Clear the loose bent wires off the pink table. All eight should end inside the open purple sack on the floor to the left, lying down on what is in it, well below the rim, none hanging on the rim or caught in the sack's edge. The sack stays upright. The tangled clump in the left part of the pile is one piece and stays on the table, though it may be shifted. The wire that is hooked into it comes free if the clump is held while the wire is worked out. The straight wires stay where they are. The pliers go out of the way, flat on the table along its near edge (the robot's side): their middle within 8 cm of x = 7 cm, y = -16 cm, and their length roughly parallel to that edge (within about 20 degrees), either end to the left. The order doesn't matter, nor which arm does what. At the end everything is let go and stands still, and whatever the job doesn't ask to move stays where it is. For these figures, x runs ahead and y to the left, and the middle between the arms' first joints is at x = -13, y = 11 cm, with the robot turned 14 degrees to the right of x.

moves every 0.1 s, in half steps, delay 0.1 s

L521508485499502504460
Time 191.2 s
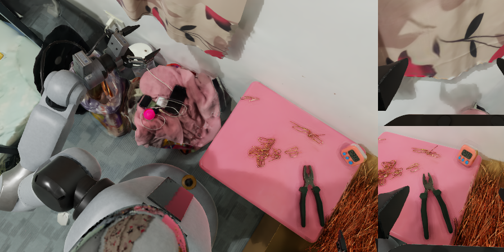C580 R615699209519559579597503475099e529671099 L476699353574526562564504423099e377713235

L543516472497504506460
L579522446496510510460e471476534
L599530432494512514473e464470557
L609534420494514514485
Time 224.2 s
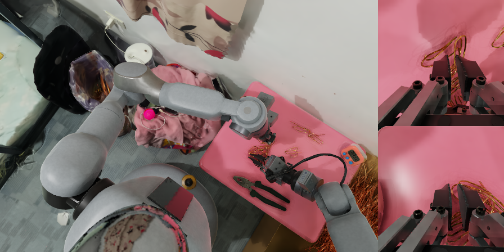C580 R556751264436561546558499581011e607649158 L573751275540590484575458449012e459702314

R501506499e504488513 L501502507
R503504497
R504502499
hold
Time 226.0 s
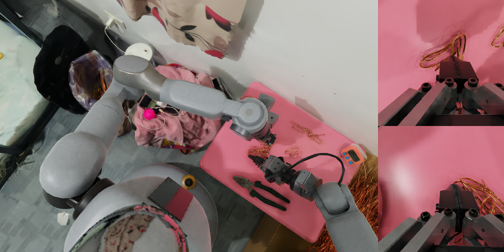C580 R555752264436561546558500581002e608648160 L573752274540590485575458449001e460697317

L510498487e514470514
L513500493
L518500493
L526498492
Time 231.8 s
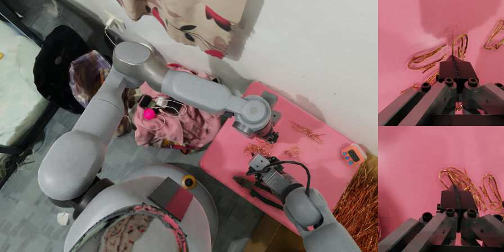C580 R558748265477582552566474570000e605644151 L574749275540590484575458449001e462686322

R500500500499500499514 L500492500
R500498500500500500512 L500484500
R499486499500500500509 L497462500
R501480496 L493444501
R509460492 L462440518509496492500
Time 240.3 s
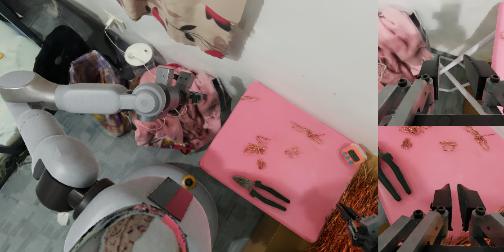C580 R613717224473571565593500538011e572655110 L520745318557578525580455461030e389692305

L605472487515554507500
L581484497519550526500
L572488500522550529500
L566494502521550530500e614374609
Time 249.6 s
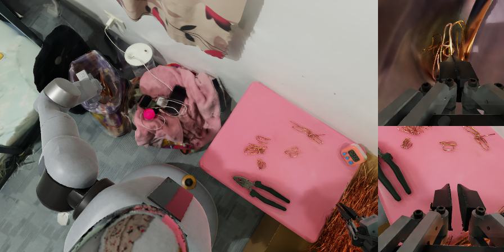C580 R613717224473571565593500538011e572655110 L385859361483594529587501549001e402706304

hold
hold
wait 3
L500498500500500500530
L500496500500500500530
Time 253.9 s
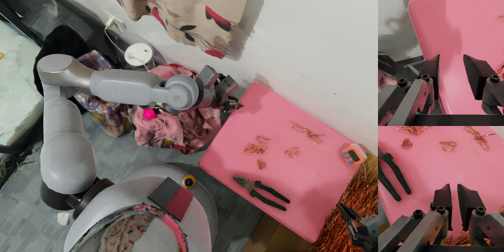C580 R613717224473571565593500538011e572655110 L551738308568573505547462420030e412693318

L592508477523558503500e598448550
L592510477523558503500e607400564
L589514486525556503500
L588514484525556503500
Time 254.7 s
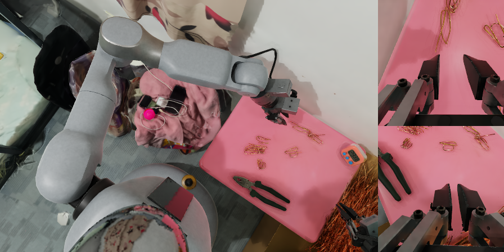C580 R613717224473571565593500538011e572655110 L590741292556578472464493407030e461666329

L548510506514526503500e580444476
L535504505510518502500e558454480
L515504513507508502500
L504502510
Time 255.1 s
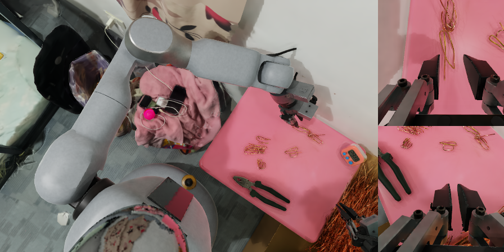C580 R613717224473571565593500538011e572655110 L600742290549581469446500416030e476657325

L497502506
L499502504
L497502503
L497502503
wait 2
L507514496500500500483
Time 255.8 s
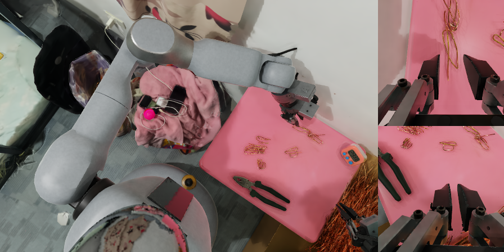C580 R613717224473571565593500538011e572655110 L600742291549581469446501416030e477657324

L516530490500500500483
L520540486500502500488
L520540489
L517528495
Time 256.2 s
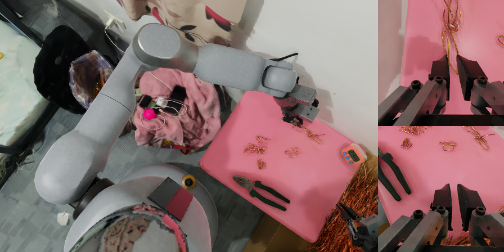C580 R613717224473571565593500538011e572655110 L603748289549581469446501416013e480659322

L511522495
L509512497
L504508496
L503502497
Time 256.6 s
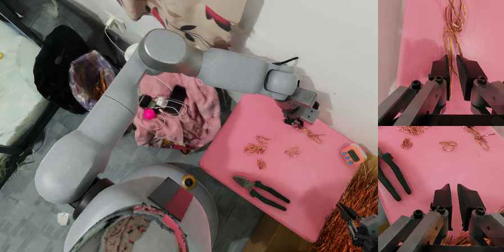C580 R613717224473571565593500538011e572655110 L604752288549581469446500416013e483662321

L503502497
L503502497
L503502497
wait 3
L499500499500500500487
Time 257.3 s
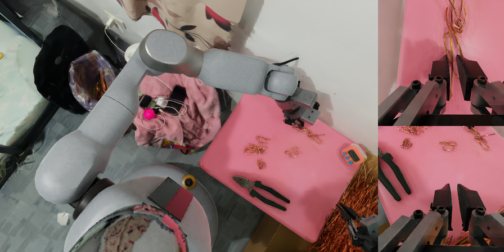C580 R613717224473571565593500538011e572655110 L605752288549581469446501416013e483662320

L500500500500500500487
L500500500500500500494
hold
hold
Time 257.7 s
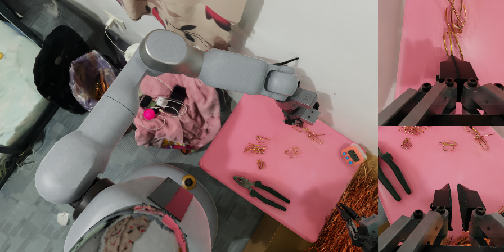C580 R613717224473571565593500538011e572655110 L605752288549581469446501416001e483662321

hold
L500492500
L500486500
L499468499
L497454500
L483446508496490499500
L467450512490478498500
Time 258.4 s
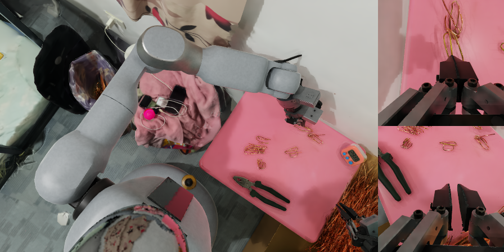C580 R613717224473571565593500538011e572655110 L604746288550581469447500415001e480659322

L436468520484464498500
L416484517482454498500e385516542
L402496517480450500500e379518534
L405492511479452498500
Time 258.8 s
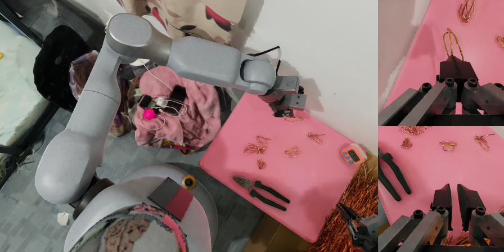C580 R613717224473571565593500538011e572655110 L591740296559578478477491403001e461662330

L405490514477450497500
L406490516479450498500
L408488514480450497500e397506500
L408488517480450497500e401500493
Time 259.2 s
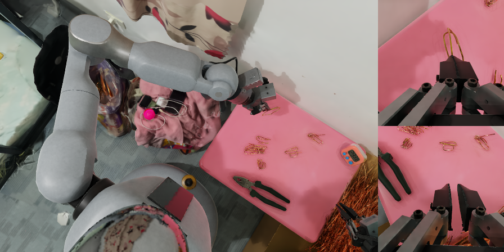C580 R613717224473571565593500538011e572655110 L572739303566575492516475404001e437668332

L425492512484462498500
L446492505487472498500
L475492500493488498500
L493496498
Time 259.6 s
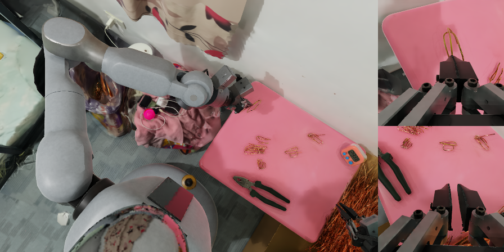C580 R613717224473571565593500538011e572655110 L558738306568574502540466415001e423669331

hold
hold
hold
L479496507497486500500
L459496512492474500500
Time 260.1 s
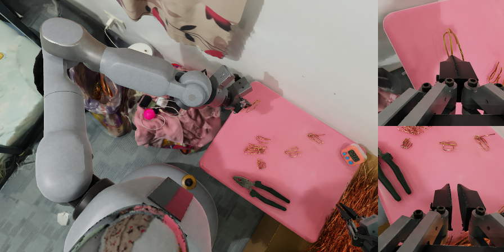C580 R613717224473571565593500538011e572655110 L557738307568574503542465416001e420669330

L432502513483460500500
L418504519479446498500
L398516518480446500500e418522465
L388522520482450504500e413518459
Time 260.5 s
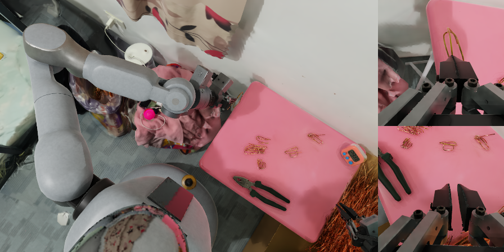C580 R613717224473571565593500538011e572655110 L542739312565574517566456439001e409670326

L378532524483454505500
L378534527487458507500
L374544528489462508500
L377546528487464507500
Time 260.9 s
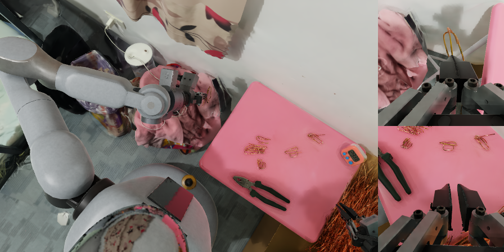C580 R613717224473571565593500538011e572655110 L517745319554579529584454470001e391670317

L375552529486462508500
L378552532489460508500e438476451
L378554532489460508500e447476454
L378554535487458510500
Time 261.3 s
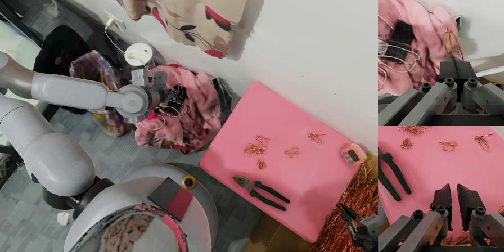C580 R613717224473571565593500538011e572655110 L491756325540585535590457499001e377663307

L375556541489462511500
L376556542491466511500
L372558543494476514500
L373558545497486514500
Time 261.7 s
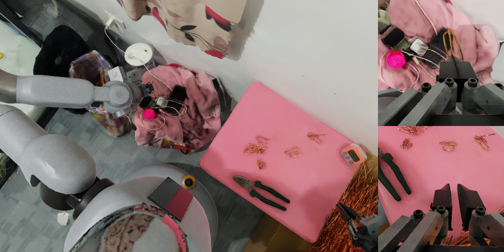C580 R613717224473571565593500538011e572655110 L467767333525590536590464525001e370656301

L371560545498486516500
L369560543497486517500
L372560543497488517500
L371558548497488517500
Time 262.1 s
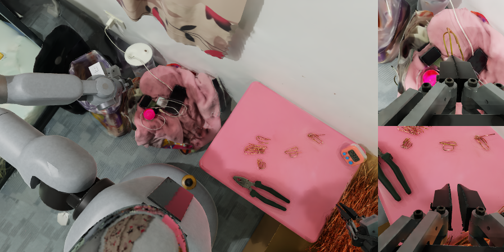C580 R613717224473571565593500538011e572655110 L442779341513592536591474533001e367651297

L371562545497486517500
L371562548497486517500
L379574542497486517500
L383580544497486517500
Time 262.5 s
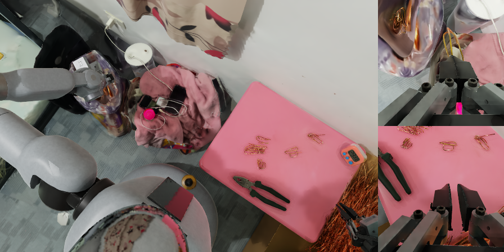C580 R613717224473571565593500538011e572655110 L418792350500594534590485542001e367653298

L395594538497488517500
L400600541498488516500
L415612533497494511500e525590509
L420616533500498508500e525600498
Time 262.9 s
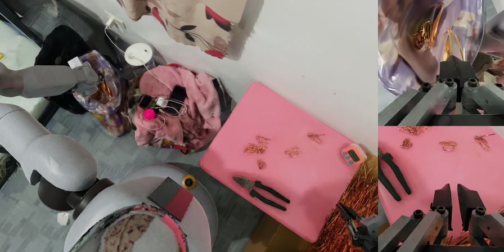C580 R613717224473571565593500538011e572655110 L400812357489594531588494548001e373665302

L432626524498496507500
L443628525498496507500
L457618525500496506500
L456608518501498507500
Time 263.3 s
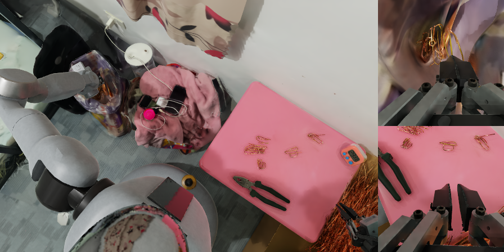C580 R613717224473571565593500538011e572655110 L392838360487595529587497548001e382687302

L462584518501498507500
L464568515501498507500e560582478
L470544518503498506500e546560478
L474530508
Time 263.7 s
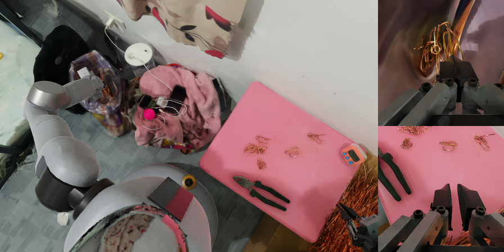C580 R613717224473571565593500538011e572655110 L389856362485594529588500548001e394705300

L480510508
L489500505
L496498504
L499498504
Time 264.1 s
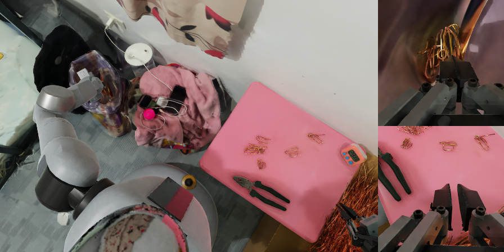C580 R613717224473571565593500538011e572655110 L386859363483594529587500549001e398709298

L499498504
L499498504
hold
hold
hold
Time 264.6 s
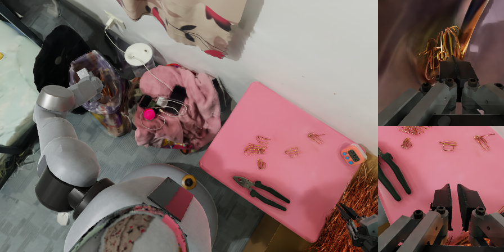C580 R613717224473571565593500538011e572655110 L386858363483594529587500549001e398709298

hold
L500498500500500500530
L500496500500500500530
L503482497500500500523
L504470496500500500506
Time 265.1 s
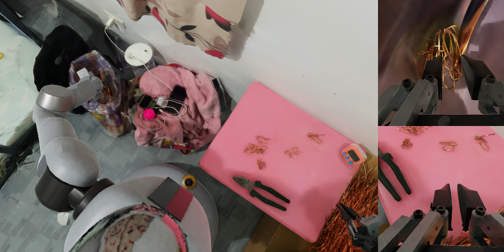C580 R613717224473571565593500538011e572655110 L386857364483594529587501549027e397707298

L511440492
L521418485500500494500
L533388482500502492500
L543376472499502493500
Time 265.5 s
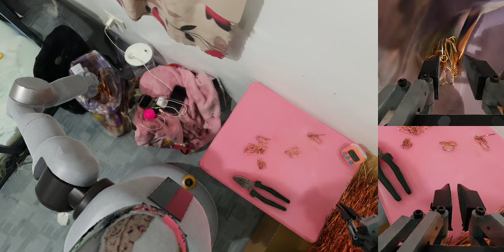C580 R613717224473571565593500538011e572655110 L384842364482594531587500550030e384693300

L560372470499502493500e432390491
L571376464500504492500e446398485
L587382460500506489500
L590386457500506489500
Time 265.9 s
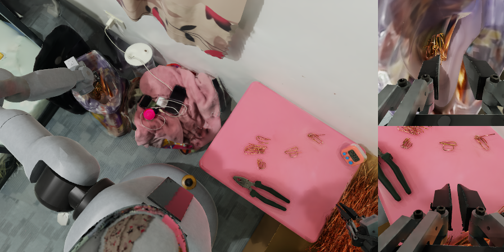C580 R613717224473571565593500538011e572655110 L391818361485594532587497550030e372672299

L605396453500510486500
L614404454503514483500
L622418451502514482500
L627428447502514482500
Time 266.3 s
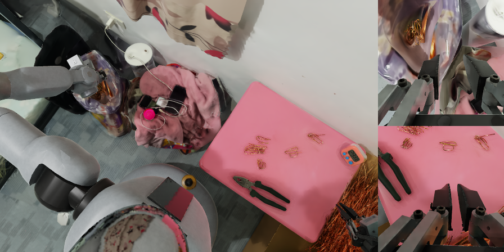C580 R613717224473571565593500538011e572655110 L412794352496594534589488544030e367654298

L631434448503514483500
L631438448502514484500
L632438450503512483500
L631438448503512483500
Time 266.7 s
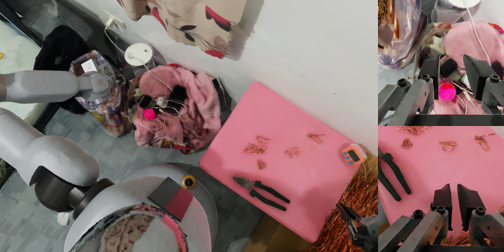C580 R613717224473571565593500538011e572655110 L437780344510593537591477535030e367651297

L632442441500514483500
L630440444503512483500
L627440441504518485500
L628440437506526486500
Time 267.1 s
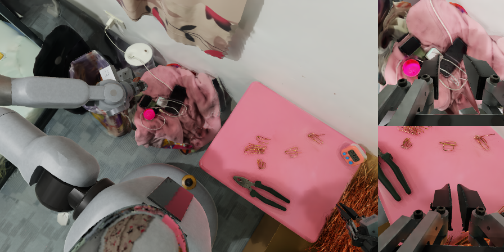C580 R613717224473571565593500538011e572655110 L462769334523590538590466526030e368657298

L625440437507536487500e514570503
L624442433509542489500e518578502
L616446430510542490500
L620444428510544490500
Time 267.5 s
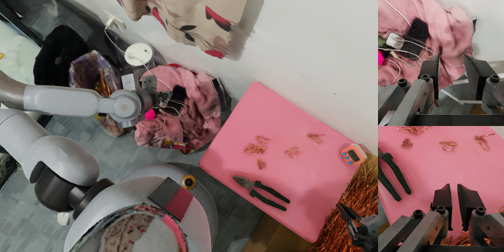C580 R613717224473571565593500538011e572655110 L488757322539585536591459499030e372671300

L618446427510544490500
L618448427511544489500
L620456425513544490500e573598510
L620462425513544490500e585598507
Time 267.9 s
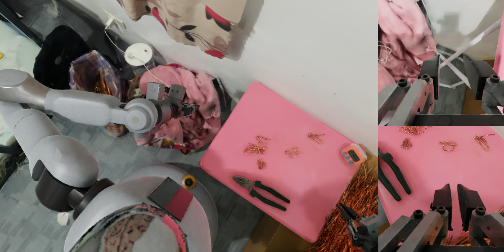C580 R613717224473571565593500538011e572655110 L513746308555579528582455466030e384688303

L620470428514544495500
L617478434520542500500
L621484432524542502500
L621492432528544506500
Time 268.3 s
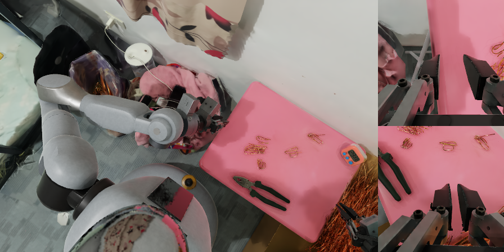C580 R613717224473571565593500538011e572655110 L538740293565574518565459436030e408705307

L621502432530542508500e654526518
L621506435530542508500e653504516
L620514437528542509500
L623514440530540508500
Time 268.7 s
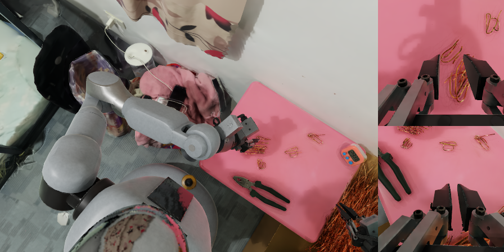C580 R613717224473571565593500538011e572655110 L564739278566574513541479411030e439710310

L605516448527534507500
L590516455523530506500e610442516
L563512473515522504500e580434522
L543508486513514504500
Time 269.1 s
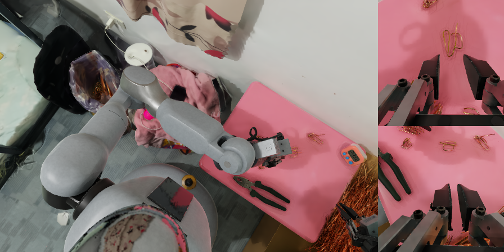C580 R613717224473571565593500538011e572655110 L585740266567574509517496402030e464703312

L520508495506506503500
L506504494e510486504
L499504501e504488507
hold
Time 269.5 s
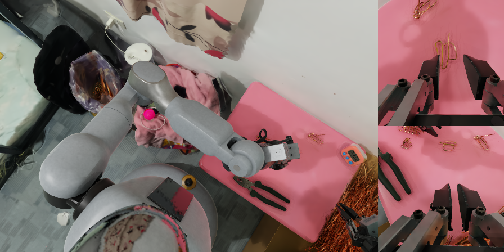C580 R613717224473571565593500538011e572655110 L589741264566575509513500401030e470698313

L497504500
hold
hold
L510518502500500500484
L523532503500500500484
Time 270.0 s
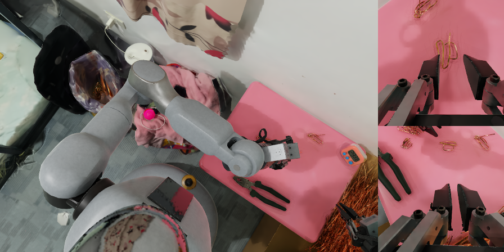C580 R613717224473571565593500538011e572655110 L589741265566575509513500401030e470697313

L527540505501500501489e525472506
L527538502e531462509
L524524507
L515520504
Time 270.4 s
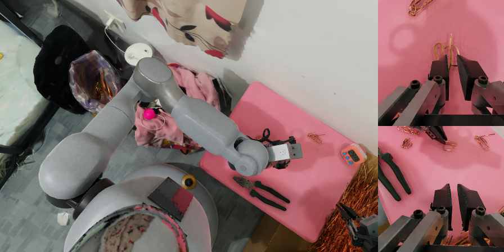C580 R613717224473571565593500538011e572655110 L594749265566575509513500401014e474693314

L510510502e518466510
L507506499e520458514
L507496502
hold
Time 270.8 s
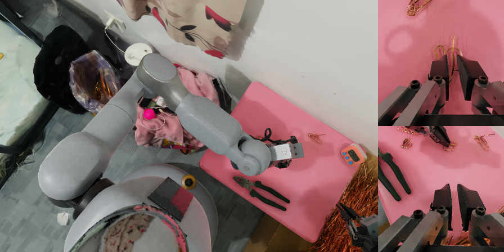C580 R613717224473571565593500538011e572655110 L596751266566575509513501401014e477689315

hold
hold
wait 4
L500500500500500500486
L500500500500500500486
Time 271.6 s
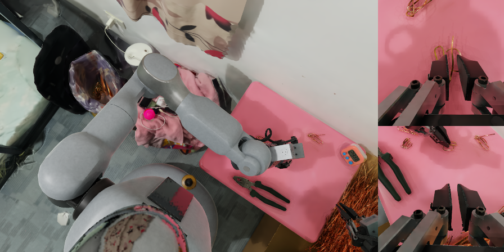C580 R613717224473571565593500538011e572655110 L596751266566575509513501401011e477688315

L500500500500500500493
hold
hold
hold
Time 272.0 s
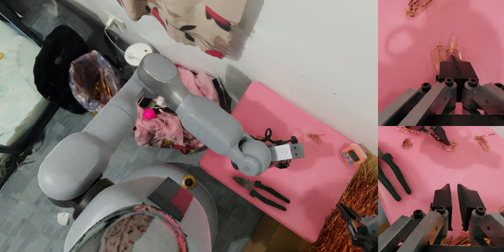C580 R613717224473571565593500538011e572655110 L596751266566575509513501401001e477688315

L500494500
L500488500
L500470500
L499458499e510458516
L482448507494494497500e493456524
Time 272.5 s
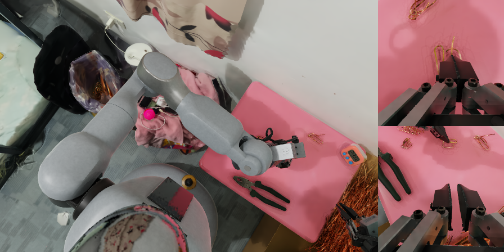C580 R613717224473571565593500538011e572655110 L596748266565575509513500401001e477686316

L464446518493490496500
L432466530487480496500
L410480537480474494500
L399494534477472497500
